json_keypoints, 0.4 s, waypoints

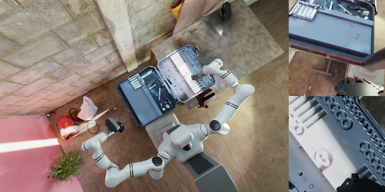R 338 -403 52, 0 1 -100, -58 -81 -1, 3. L 314 325 128, 1 -41 -91, -97 -24 10, 19. Camera 320 122 1086, 11 -6 -99, -51 -86 0
{"right": {"points": [337.6, -403.9, 171.5, 344.6, -393.8, 51.6, 331.1, -412.7, 51.5]}, "left": {"points": [313.2, 373.6, 237.6, 295.1, 320.0, 130.0, 332.7, 329.2, 126.1]}}

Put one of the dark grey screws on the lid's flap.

{"right": {"points": [336.0, -404.4, 174.0, 346.3, -390.0, 54.1, 326.8, -417.2, 53.8]}, "left": {"points": [313.4, 373.8, 237.7, 295.0, 320.1, 130.1, 333.0, 329.4, 126.2]}}
